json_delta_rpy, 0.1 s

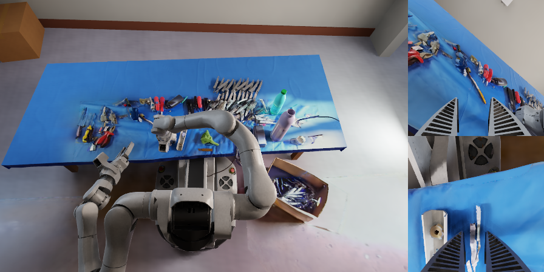R 470 159 22, 26 -2 -97, 8 100 0, 34. L 357 351 168, 89 -11 -45, 22 -74 63, 50. Camera -177 -26 1279, 48 -1 -88, 2 -100 2

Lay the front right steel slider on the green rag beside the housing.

{"right": {"position": {"x": 0.9, "y": -1.8, "z": 7.8}, "rotation": {"roll": -0.1, "pitch": -0.1, "yaw": -0.1}, "grip": 0.28}, "left": {"grip": 0.43}}
